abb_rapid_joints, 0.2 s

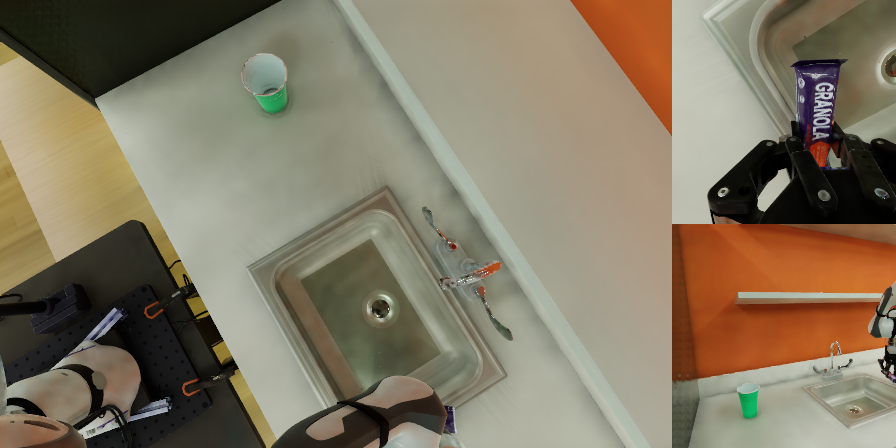R joints -26 32 -10 -110 11 143 -16, 511 -372 173, 3 0 -100, 49 87 2, 34. Camera 510 -63 965, 7 12 -99, 86 -51 0
MoveAbsJ [-26.4,31.6,-10.4,-110.0,10.7,142.7,-16.5], vmax, fine, tool0;
g_MoveTo 34.2;

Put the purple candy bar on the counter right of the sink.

MoveAbsJ [-28.4,35.6,-11.2,-102.7,9.6,137.9,-18.0], vmax, fine, tool0;
g_MoveTo 0.0;
